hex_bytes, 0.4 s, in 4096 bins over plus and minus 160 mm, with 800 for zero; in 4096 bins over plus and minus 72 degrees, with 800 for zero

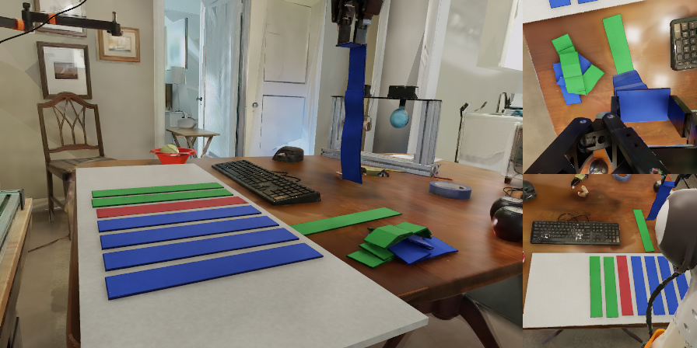R 156 -105 673, 0 100 2, -32 -2 95, 49. Camera 249, 1 22 98, 100 -5 0

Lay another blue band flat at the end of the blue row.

8834927C47EE8017AA968
